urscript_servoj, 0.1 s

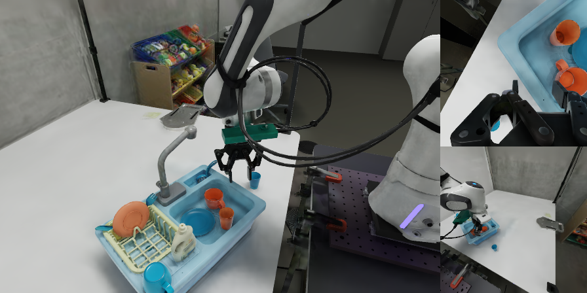R joints 34 25 -35 -142 47 144 21, 412 -4 142, -13 21 -97, 88 48 -2, 53. Camera 289 549 640, 26 -78 -57, -95 -32 0
servoj([0.5965, 0.4312, -0.6023, -2.4813, 0.8208, 2.5201, 0.3624])
rq_move(100)

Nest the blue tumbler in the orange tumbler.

servoj([0.5662, 0.4353, -0.6131, -2.5389, 0.8368, 2.6492, 0.2715])
rq_move(101)
